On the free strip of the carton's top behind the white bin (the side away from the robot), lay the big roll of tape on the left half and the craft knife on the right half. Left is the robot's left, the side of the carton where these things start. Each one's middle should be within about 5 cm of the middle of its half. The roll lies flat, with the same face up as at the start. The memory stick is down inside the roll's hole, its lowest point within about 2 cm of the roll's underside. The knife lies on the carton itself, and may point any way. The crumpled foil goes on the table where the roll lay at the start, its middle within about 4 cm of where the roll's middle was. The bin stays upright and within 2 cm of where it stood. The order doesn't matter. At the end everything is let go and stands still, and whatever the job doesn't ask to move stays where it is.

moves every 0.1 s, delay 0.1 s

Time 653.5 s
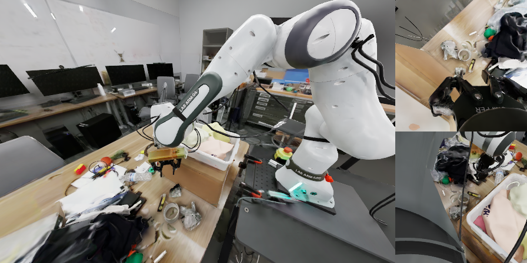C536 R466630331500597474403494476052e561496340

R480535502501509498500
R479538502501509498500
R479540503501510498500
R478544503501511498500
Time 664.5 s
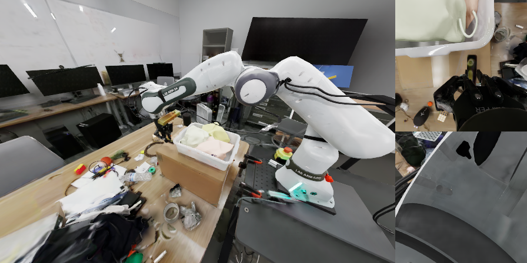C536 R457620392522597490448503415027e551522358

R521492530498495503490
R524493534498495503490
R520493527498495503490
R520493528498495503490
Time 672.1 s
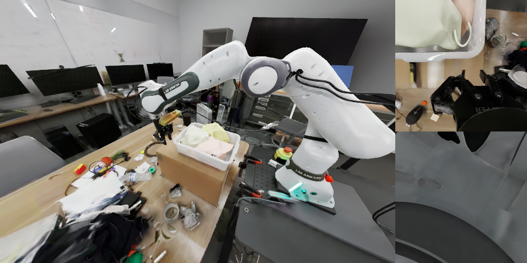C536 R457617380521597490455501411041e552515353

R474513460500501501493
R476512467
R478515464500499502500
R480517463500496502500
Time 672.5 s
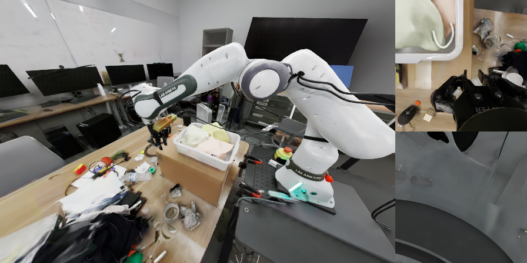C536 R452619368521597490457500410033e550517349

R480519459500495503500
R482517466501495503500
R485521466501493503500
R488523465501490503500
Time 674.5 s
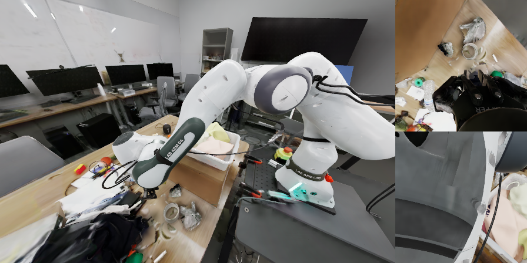C536 R454647315512599497515496401033e547519331

R505532468501484504500
R503529473501486504500
R503530472501486504500
R502530470501485504500
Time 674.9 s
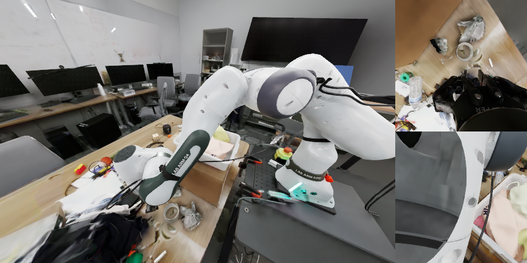C536 R456654306509600499528496404033e546520327

R503532467501484505500
R501528473501487504500
R502530471500486504500
R502531470500485504500
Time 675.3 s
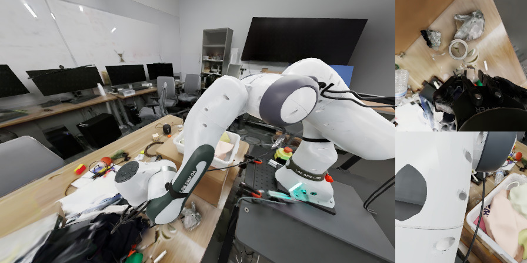C536 R459660296507600500541497409033e545524323

R502533467500484505500
R501529473501487504500
R502530471501488504500
R501531470501489504500
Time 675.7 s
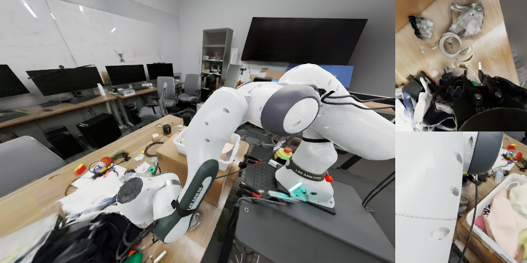C536 R462667286504600500553498415033e545527319

R500531469500490504500
R498530472500491503500
R496528476501493503500
R493524480501495503500
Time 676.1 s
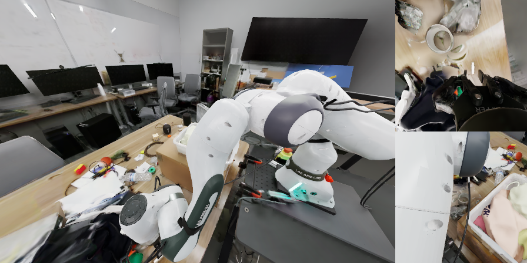C536 R465672278503600500559498419033e545531316

R492522484501497503500
R491519487501498503500
R491518490501498503500
R491517491501499503500
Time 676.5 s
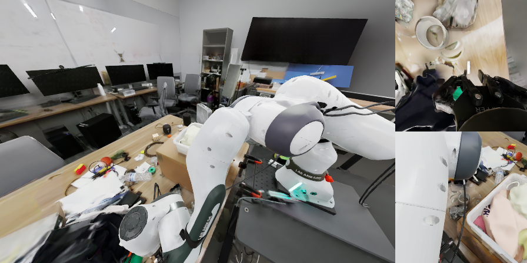C536 R466676273502600499562498421033e545535313

R491516492501499503500
R492516492
R492516492
R492515494
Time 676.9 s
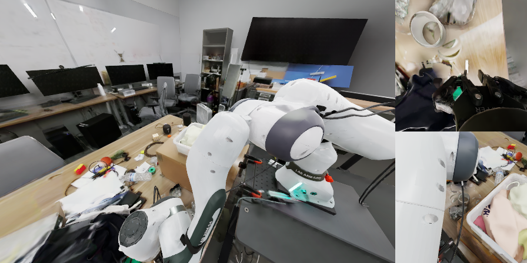C536 R466678270502600499563498422033e545536312

R492513496
R491512498
R491511499
R491510500
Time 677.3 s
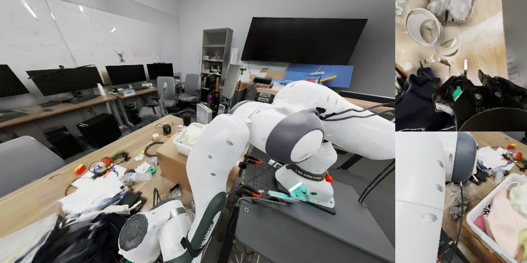C536 R466679270502600499563498422033e545538311

R492510500
R493510500
R495508500
R496505500
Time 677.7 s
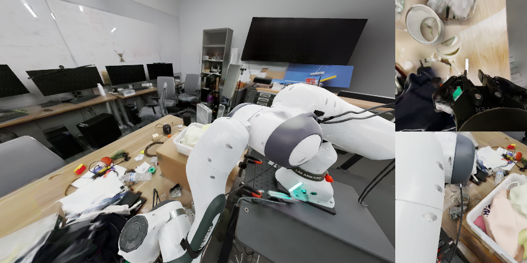C536 R464681269500600500563500422033e545540310

R498501500
R499498501
R500497501
R501497501
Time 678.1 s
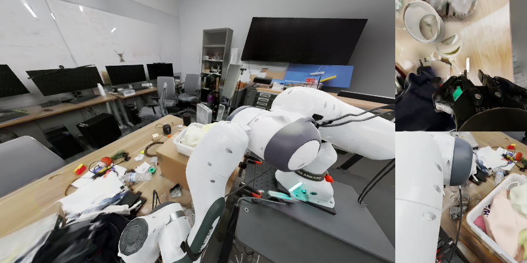C536 R463682269499600500563501422033e545541310

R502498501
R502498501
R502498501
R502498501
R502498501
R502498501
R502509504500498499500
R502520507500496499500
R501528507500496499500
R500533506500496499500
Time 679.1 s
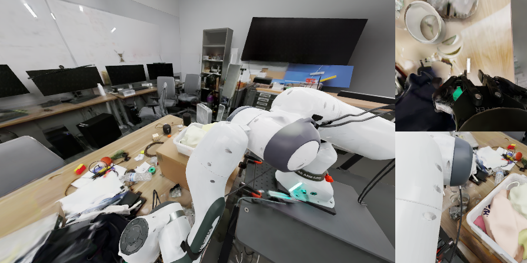C536 R464684271500600501563501422033e544543310

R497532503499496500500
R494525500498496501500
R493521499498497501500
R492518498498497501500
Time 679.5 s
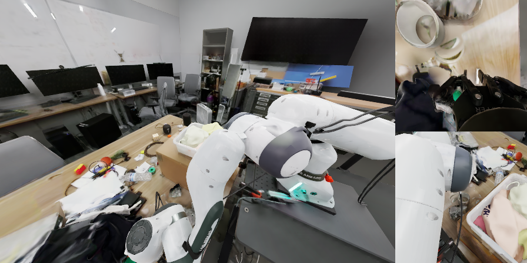C536 R465691272501600502564501423033e544548310

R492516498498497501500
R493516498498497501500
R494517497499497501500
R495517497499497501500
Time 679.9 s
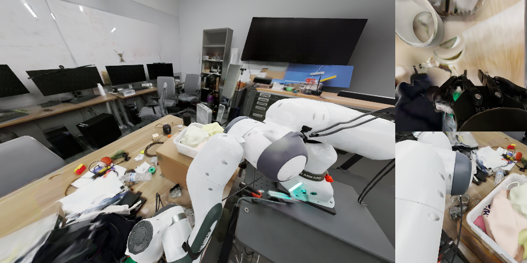C536 R465693272501600502563501423033e544551310

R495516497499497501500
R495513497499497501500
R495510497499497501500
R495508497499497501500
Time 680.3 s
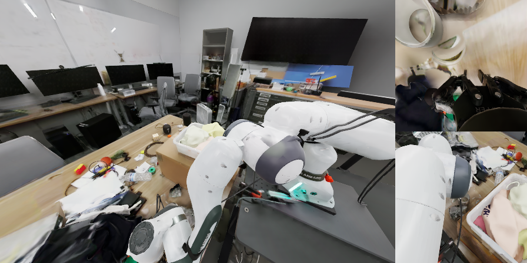C536 R465696272500600502563501423033e545554310

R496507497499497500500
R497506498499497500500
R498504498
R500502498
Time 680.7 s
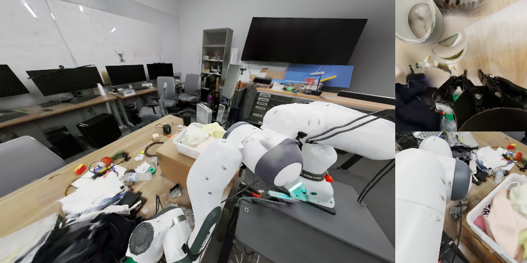C536 R463697272500600501566501425033e545556309

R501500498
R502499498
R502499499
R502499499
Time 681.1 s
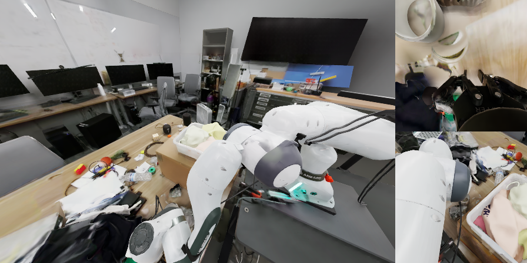C536 R463698271499600501566501425033e545557309

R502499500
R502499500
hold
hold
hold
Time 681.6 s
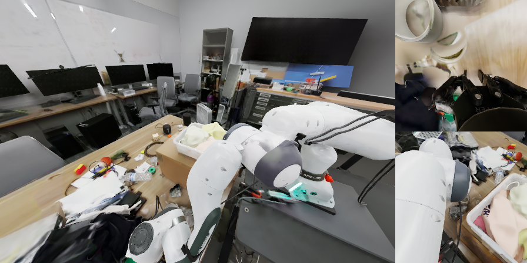C536 R463698271500600501566500425033e545556309

hold
R500489500
R500479500
R503467486
R507456474
R511461471
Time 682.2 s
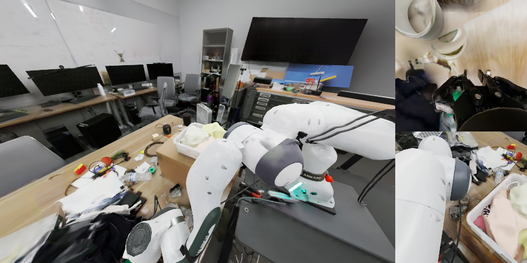C536 R462693268499600499566500425033e545554308

R513470475
R513481484
R512489492502503499500
R510493496502503500500
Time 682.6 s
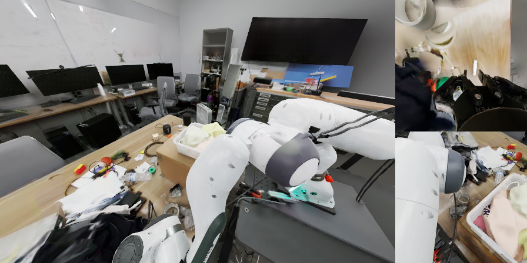C536 R463686259500600499568499426033e546549305

R509493497502503500500
R508492496502503500500
R507490495502503500500
R507490496502503500500
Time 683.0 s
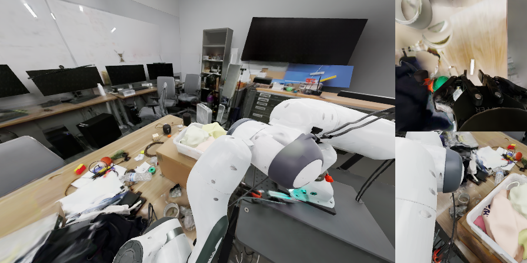C536 R464685257500600499568499427033e546549304

R506491498502504500500
R506492501502504500500
R506494503502503500500
R505494504502503500500
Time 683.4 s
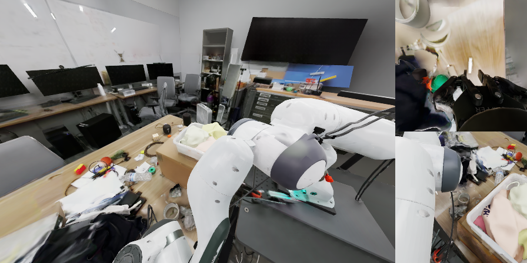C536 R464685256500600499568499426033e546548304

R505494504502503500500
R505494504502503500500
R504495503
R502497503
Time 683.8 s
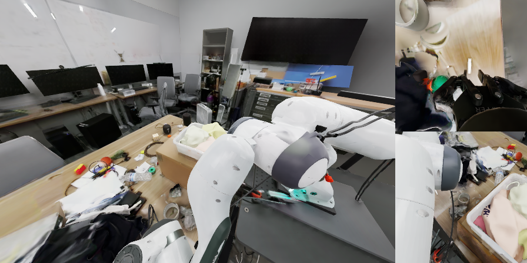C536 R465683256500600500565499424033e546546304

R501499502
hold
R499502500
R498502500
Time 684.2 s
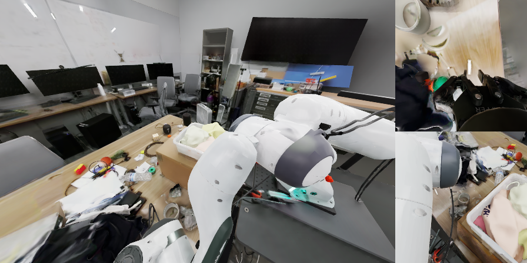C536 R466683257501600501565500424033e546545303

R497502499
R497501499
R497501499
R497501499
R497501499
R497501499
R497511498499497501500
R498520498499496501500
R498527498499496500500
R497531497499496500500
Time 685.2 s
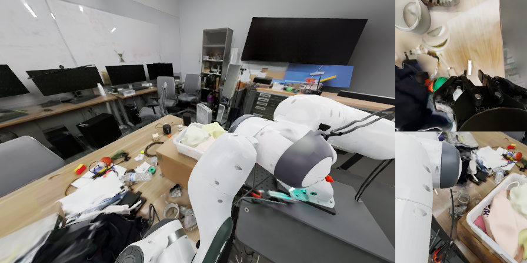C536 R466684257500600501566501425033e546546303

R496530497499496501500
R495524496499497501500
R494520497499497501500
R493516497499497501500
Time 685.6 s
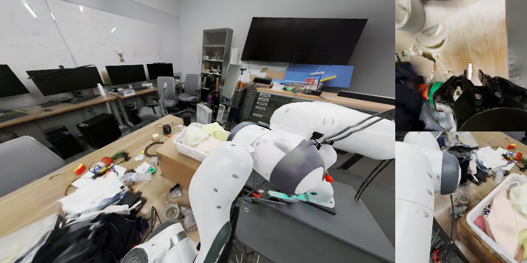C536 R467691257501600501566501425033e547552303

R493515498
R495516498
R496516499
R496517499
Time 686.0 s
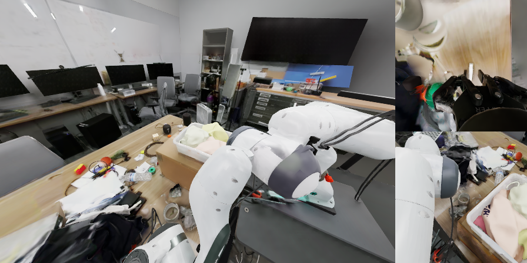C536 R466694257500600501567501425033e547556302

R496514499
R496511499
R497508499
R497506499
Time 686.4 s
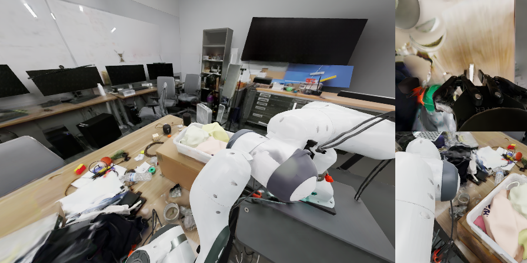C536 R466696257500600501567501426033e547558302

R498505500
R499504500
R501502500
hold
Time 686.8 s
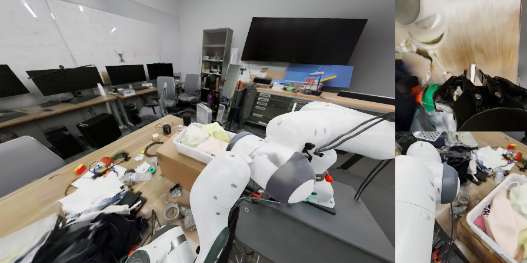C536 R465698257499600501569501427033e548560302

R502499499
R502499499
hold
hold
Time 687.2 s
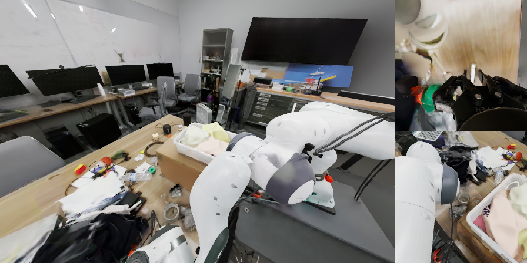C536 R465698257499600501569501427033e548561302

hold
R501499500500501499466
R501499500500500499466
R500499500500500500469
R500500500500500500480
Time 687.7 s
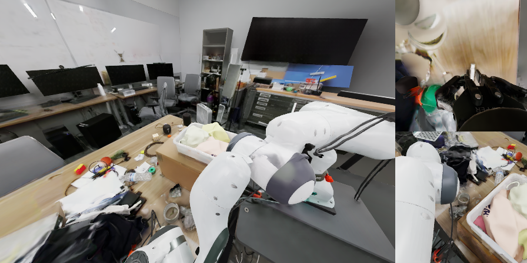C536 R465697256500600501568501427014e548561302

R500500500500500500486
R500500500500500500486
R500500500500500500486
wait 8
R500491500
R500482500
R500460503500503500490
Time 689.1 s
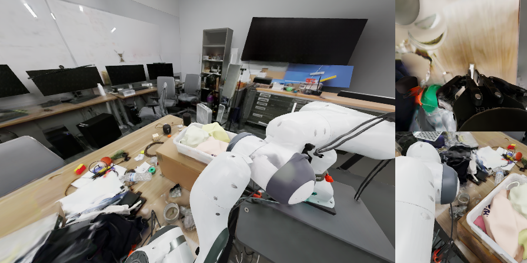C536 R465697256500600501568501427014e548560302

R501440505500505500490
R502426519500510499490
R503419534500514499490
R508439535501512498490
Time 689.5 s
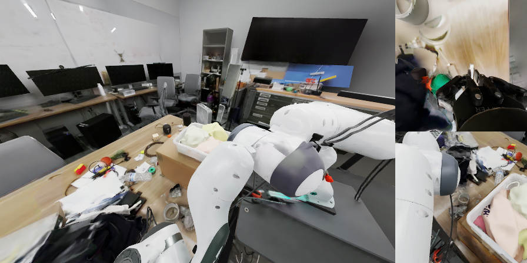C536 R461681256498600499564500424014e546548304

R509449549501516498490
R509456559501520498490
R508463560501521498490
R506465558501520499490
